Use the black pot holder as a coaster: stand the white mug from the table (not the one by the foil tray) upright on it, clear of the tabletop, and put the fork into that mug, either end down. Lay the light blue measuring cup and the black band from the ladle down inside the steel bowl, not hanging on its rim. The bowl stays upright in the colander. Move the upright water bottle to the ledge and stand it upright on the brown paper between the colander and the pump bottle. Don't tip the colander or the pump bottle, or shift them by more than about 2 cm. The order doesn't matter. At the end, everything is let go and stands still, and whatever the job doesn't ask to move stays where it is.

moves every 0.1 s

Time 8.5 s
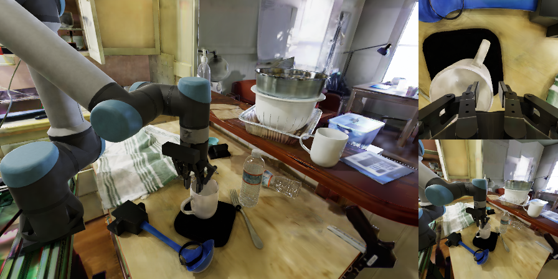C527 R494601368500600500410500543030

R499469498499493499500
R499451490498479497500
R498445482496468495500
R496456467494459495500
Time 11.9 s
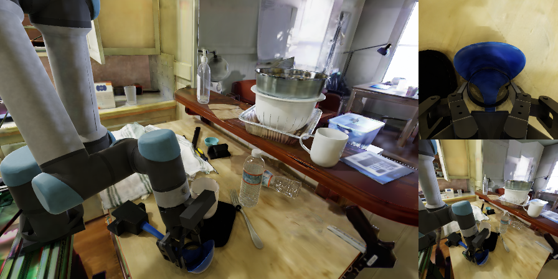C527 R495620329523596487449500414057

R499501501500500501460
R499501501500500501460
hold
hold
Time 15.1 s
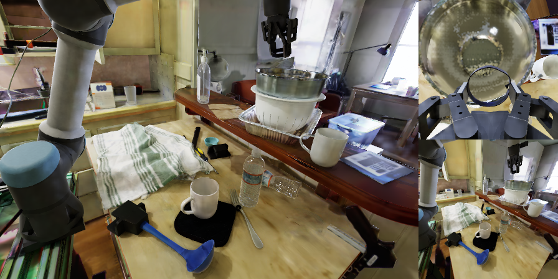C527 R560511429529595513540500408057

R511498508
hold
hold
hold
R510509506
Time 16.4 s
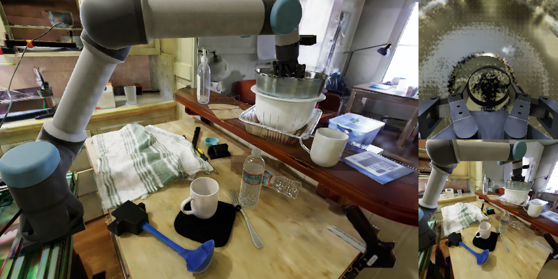C527 R577541440530595513540500408057

R509551507
R506538504
R505529503
R502514501500500500518
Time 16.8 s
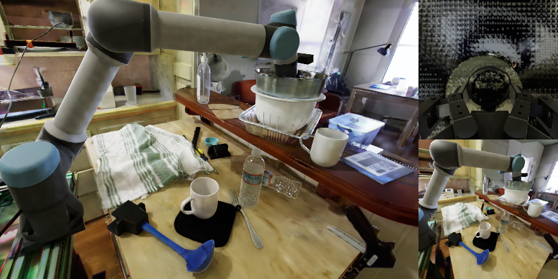C527 R580556442530595513540500408057

R501508501500500500518
R500503500500500500518
R500502500500500500513
R500501500
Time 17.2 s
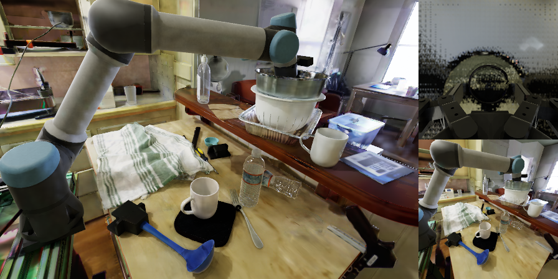C527 R580558442529595513540500408074

hold
hold
R498486499
R496471498
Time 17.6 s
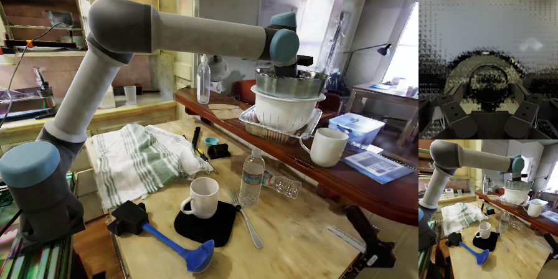C527 R579557442529595513540500408074

R490448494
R486434490
R479426481500500500500
R475426474
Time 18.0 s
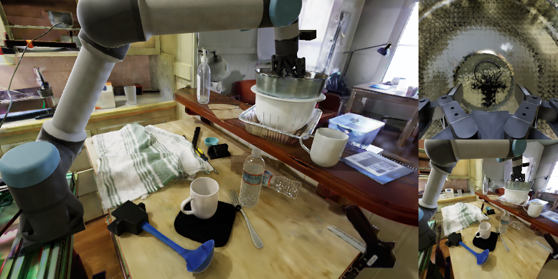C527 R575538439529595513540500408074

R467436461499500501495
R462445453499500501495
R458469442499500501488
R456486438500500501493
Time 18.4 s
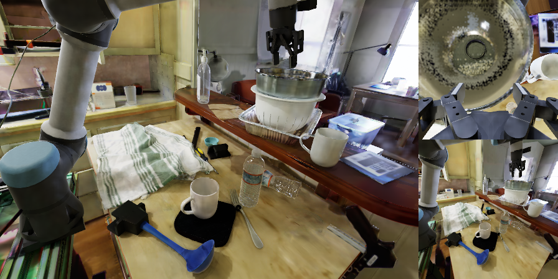C527 R560519421526596512540500408066

R457509435500500501486
R460520437500500501493
R465536441499500500488
R469542445499500500495
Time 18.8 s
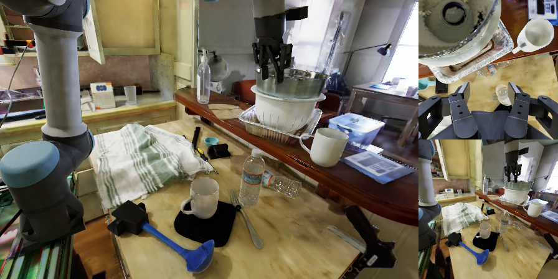C527 R546529399525596511540500409053

R474552451499500500495
R477556455
R482561462500500500500
R486562467
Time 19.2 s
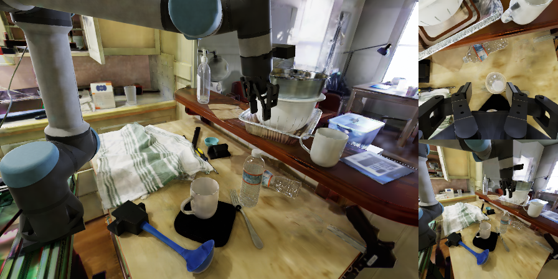C527 R539548385524596511541500409050

R493554479
R497544488
R501522496
R500509497
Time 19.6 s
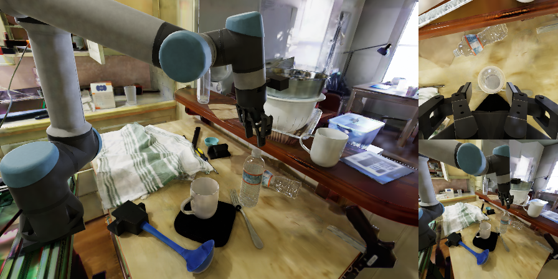C527 R537565380524596511541500409050

R501499498
R500499499
R500498499
R500498499
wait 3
R501504497
R502510496
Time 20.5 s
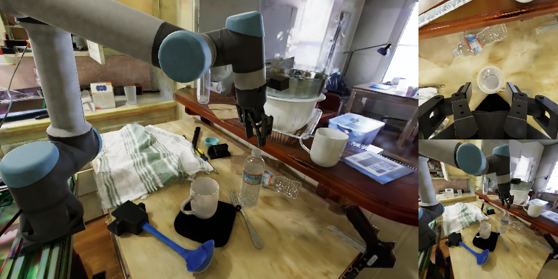C527 R538566379524596511540500409050

R503515496
R503516499
R504517500
R504518501
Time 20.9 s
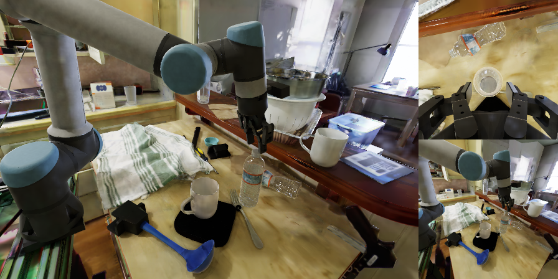C527 R539570379525596511540500409050

R503516502
R502514502
R500508502500500501460
R499505502500500502460
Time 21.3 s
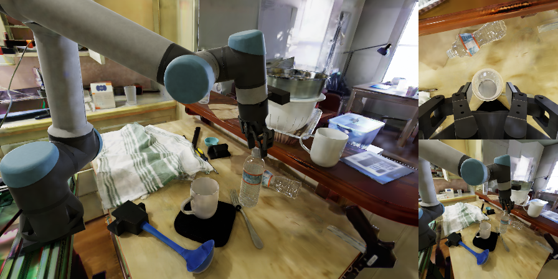C527 R540573379525596511540500408042

R499503502500500501460
R500503501500500501466
R500503501500500500474
R499503501500500501474
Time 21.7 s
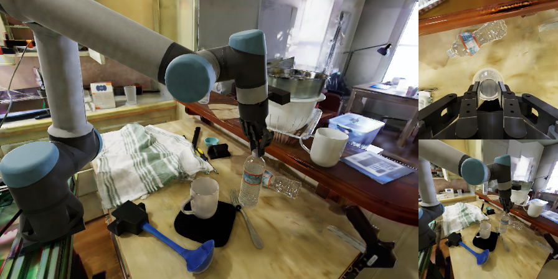C527 R540573379524596511540500408026

R499503501500500501474
R499503501
R499503501
R500503501
R498488502
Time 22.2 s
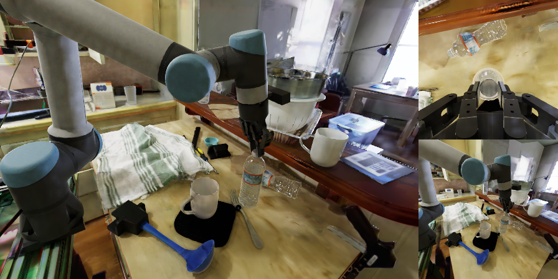C527 R540573379524597511540500408026

R497473504
R490451513500498500490
R485440521
R476435533500496499490
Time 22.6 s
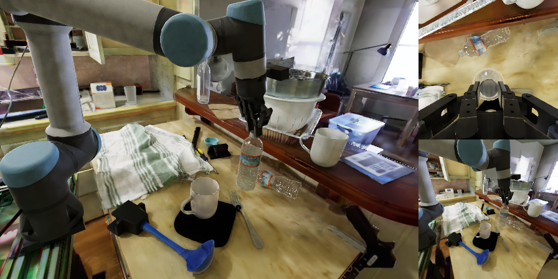C527 R536557384523597511542501409026

R471439540499496500490
R467445548499494500490
R466448551500495500490
R467452556500494499490
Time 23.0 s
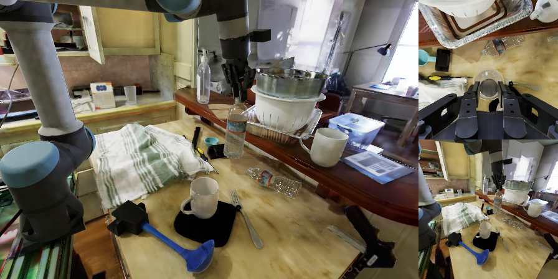C527 R524538400522597512547501412026

R468454559500495499490
R473458564500494499490
R477461566500494500490
R486466571500494500490
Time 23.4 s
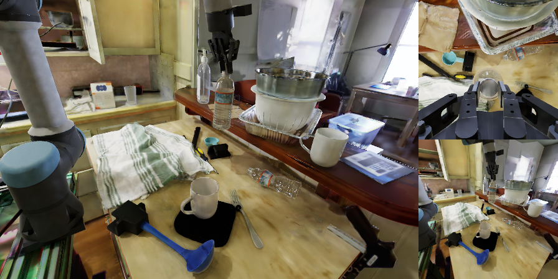C527 R515523423521597514554500416026

R492470573500494500490
R500476576500494499490
R505481576500494499490
R511490577500494500490
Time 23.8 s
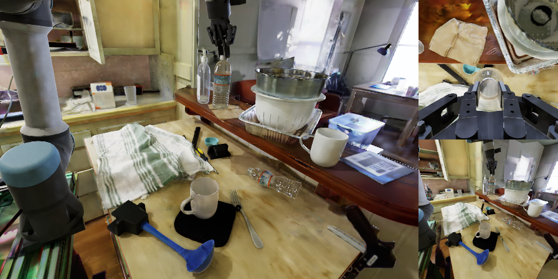C527 R515515450521597515560500420026

R514496577500495500490
R517508577500495500490
R518516575500496500490
R518530567500496500490
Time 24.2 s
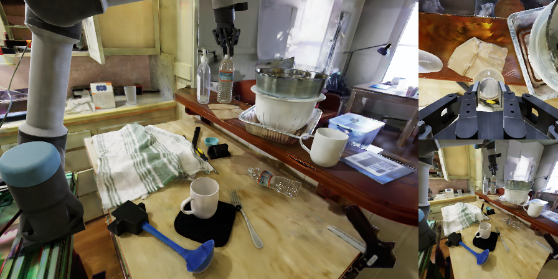C527 R521518477520597517564500423026

R516536559500497500490
R511537538
R506532523
R502519508
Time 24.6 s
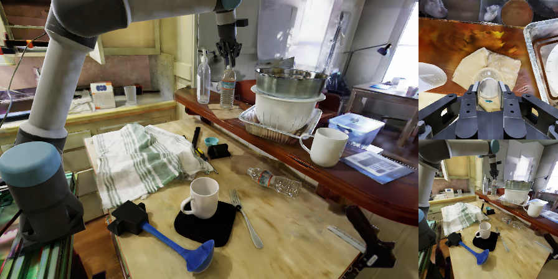C527 R525529490519597517566500425026

R500509505
R500502502
R500501502
R500501502
R500501502
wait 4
R500501500
R500502500
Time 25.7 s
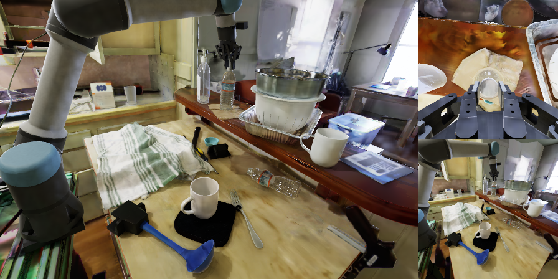C527 R525531490519597517566500425026

R500503500
R500502500
R499502500
R499503499
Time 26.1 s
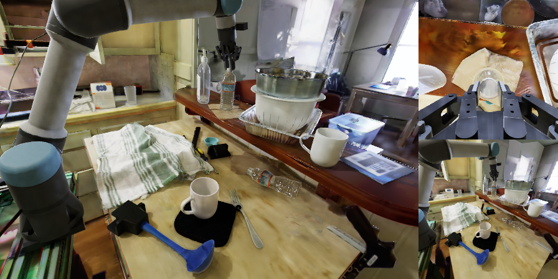C527 R525532491519597517566500425026

R499504499
R499503499
hold
R500500500
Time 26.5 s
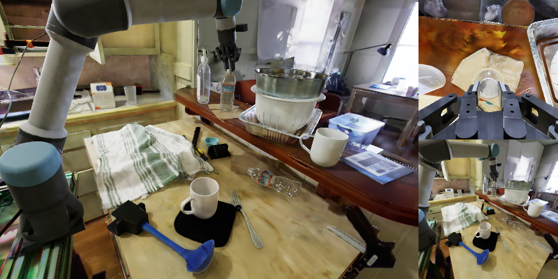C527 R525533491519597517566500425026

hold
hold
hold
R499500499500500500526
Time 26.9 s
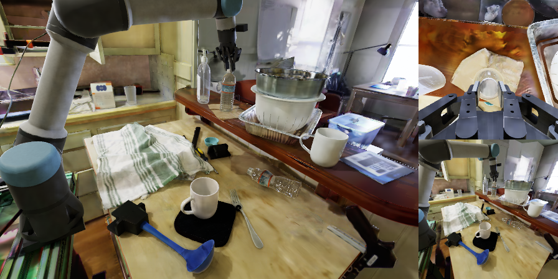C527 R526533491519597517566500425026

R499500499500500500526
R499499499500500500526
R500499500500500500519
R500499500500500500508
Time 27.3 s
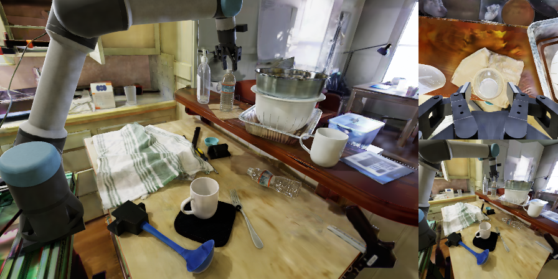C527 R525533491519597517566500425052

hold
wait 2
R493489493
R486478486
R474478470501503499500
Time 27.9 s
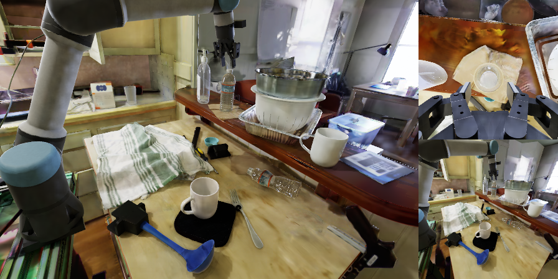C527 R522528488520597517566500425052

R467487459502504499500
R463509448503507498500
R464524446504507498500
R469544448505509498495
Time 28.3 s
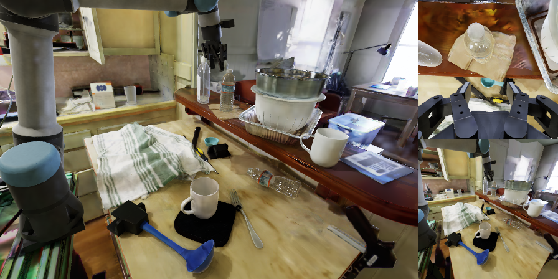C527 R509533470523595519560502420052

R473551453505509498495
R480559460505509497491
R483562463505509497500
R488567468506509498492
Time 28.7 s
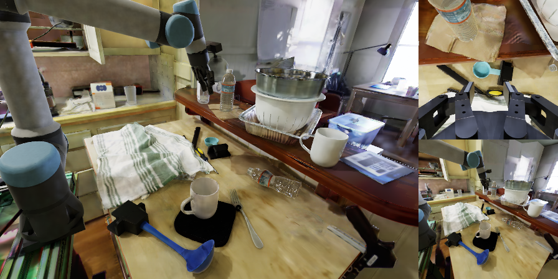C527 R501554456528593522551505414043

R490569470506510498500
R494572476505509498495
R497572478505509498500
R502573485504507499500
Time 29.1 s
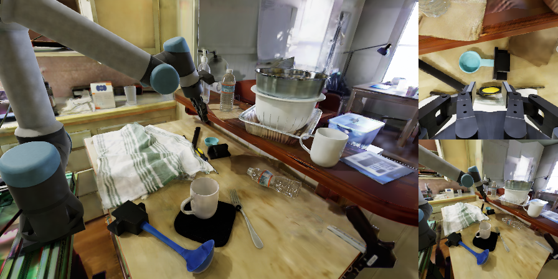C527 R499579448533591525541510409038

R505573489504506499500
R508561497502504500500
R509548501
R507525502
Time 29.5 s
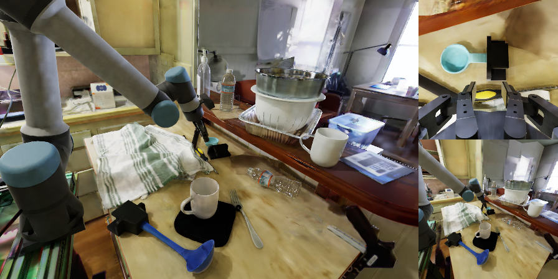C527 R501598447535590526537512408038

R502513500
R499502499
R500502499
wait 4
R503507502
R505512504
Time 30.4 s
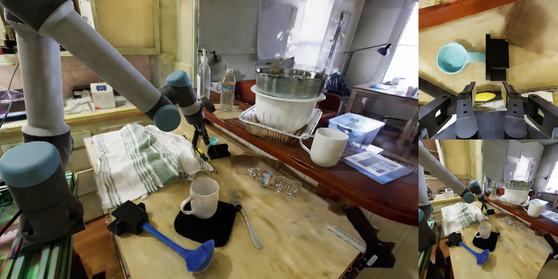C527 R502601447535590526537512408038

R507517505
R507516505
R507516506
R507516506
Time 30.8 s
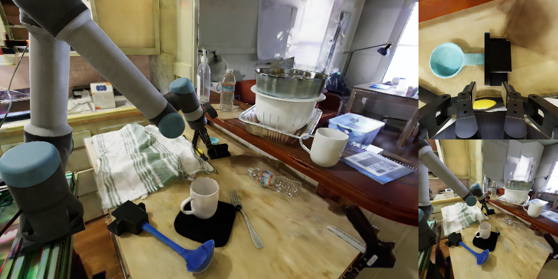C527 R505608448535590526537512408038

R507516506
R507517506
R505513506
R504510505
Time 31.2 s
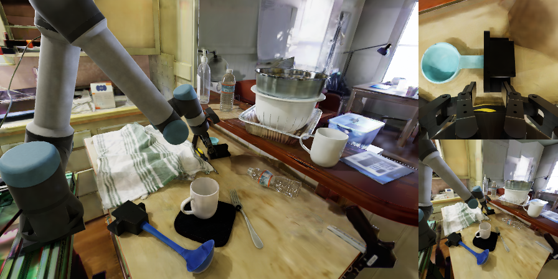C527 R507613450535590526537512408038

R501504503501500499462
R500501502501500499462
R499499501500500500463
R500499501500500500478
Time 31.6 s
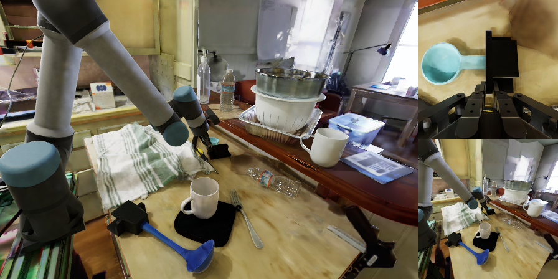C527 R507614450535590526537512408010

R500499501500500500490
R500499501500500500490
R500500500499500500490
hold
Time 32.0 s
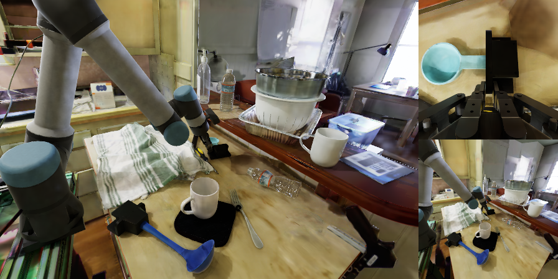C527 R507614450535590526537512408010

hold
hold
hold
R495487496
R489475492
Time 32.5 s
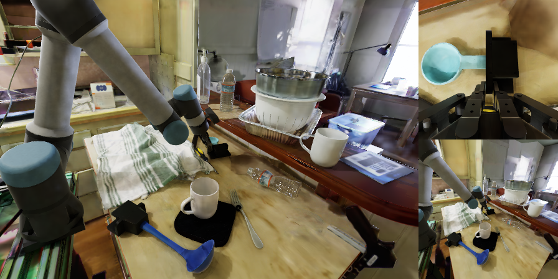C527 R506612450535590526537512408010

R477459480
R469454470499500500490
R466447460498500501490
R468444458497500501490
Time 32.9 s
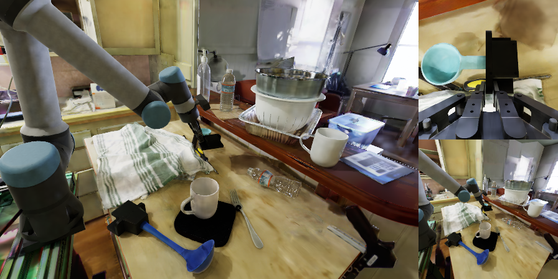C527 R495595440534591524537511408010

R473440458497500501490
R476438459497500500490
R485435462496500500490
R492432464496500500490
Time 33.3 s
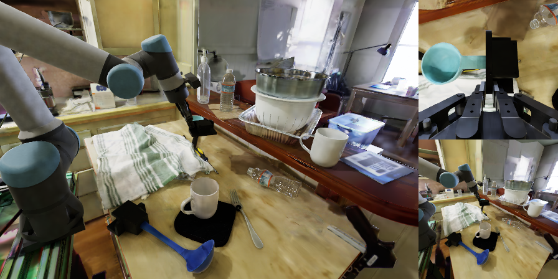C527 R487573426534592520537507407010

R507429472496500500490
R516427477496500500490
R529428486495500500490
R534430489495500500490
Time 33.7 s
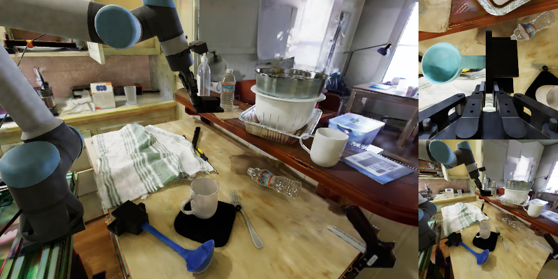C527 R493547418533593515537502407010

R541434494495501501490
R543436495496501501490
R548439497496500501490
R550441498496500500490
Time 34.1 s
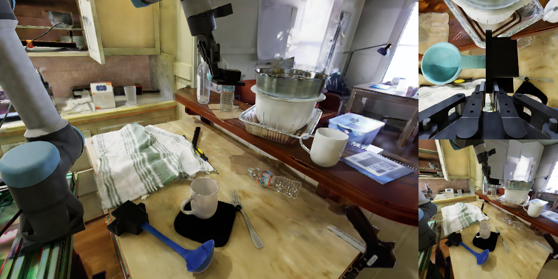C527 R509524417532594510537498407010

R556448501495500501490
R560453503495501501490
R566462508496500501490
R568469511497500501490
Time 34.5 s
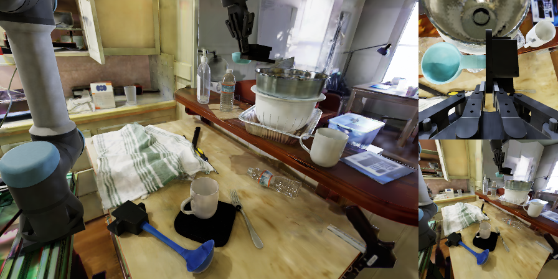C527 R531507419532595505537493407010

R571480516497500501490
R572485517497500501490
R561495518
R550499516
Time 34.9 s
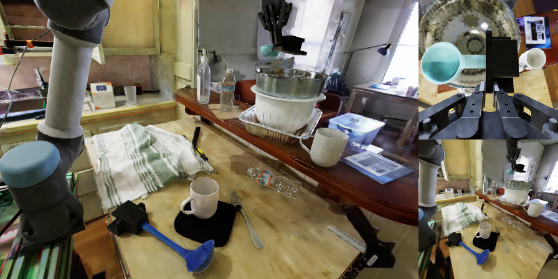C527 R555501425531595503537491407010

R527503510
R512502504
R500502500
hold
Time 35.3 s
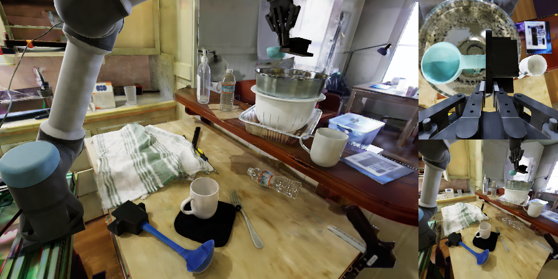C527 R559502427530595503537491408010

hold
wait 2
R511508505
R521516509
R528531512
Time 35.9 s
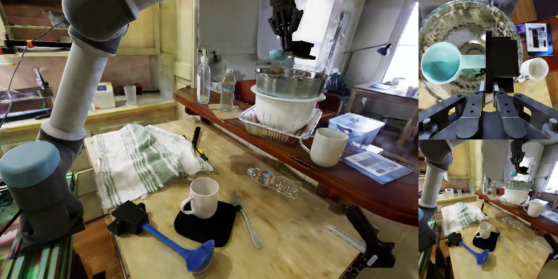C527 R564506428531595503537491408010

R527541511
R520551508
R514554506
R506556502
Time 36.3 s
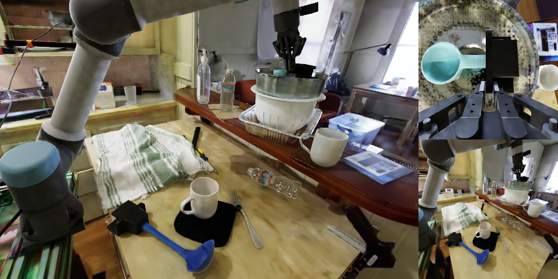C527 R571523431530595502537491408010

R503554501
R500546499
R500538499
R499525499
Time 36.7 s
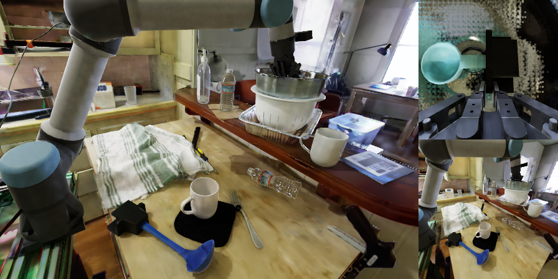C527 R571539431530595502537491408010

R500519499
R500508499500500499523
R500503499500500499523
R500499499500500500523
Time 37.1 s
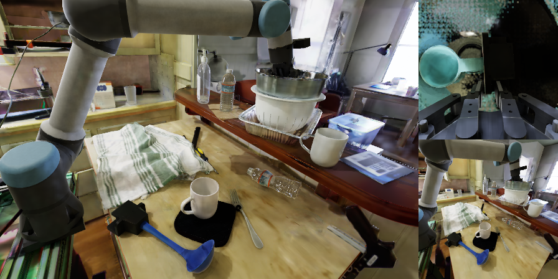C527 R571544431531595502537490408025

R499499500500500500514
R500498500
hold
hold
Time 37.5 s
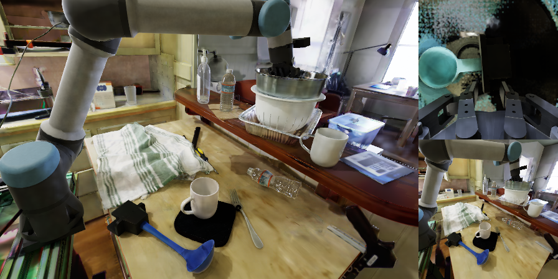C527 R571544431531595502537490408033

hold
hold
R498485499
R496470498
R490446492
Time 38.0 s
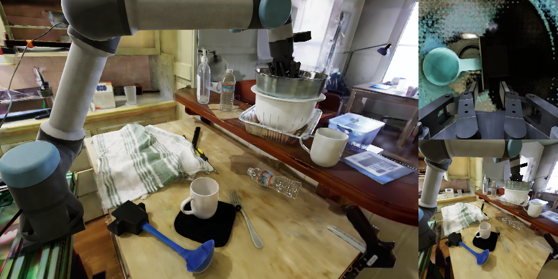C527 R570537431530595502537490408033

R487434486
R480437472500495501500
R476450461501491502500
R470478445502484504500
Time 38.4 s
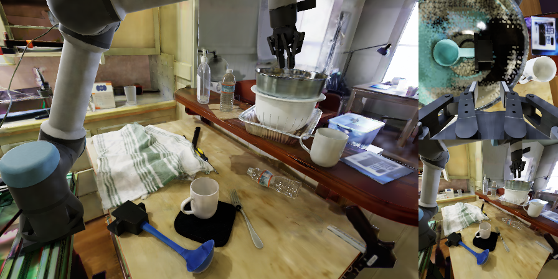C527 R563518421528596505544492411033

R467496437503481504500
R467520433503476505500
R469530435504475504500
R474545441506472504495
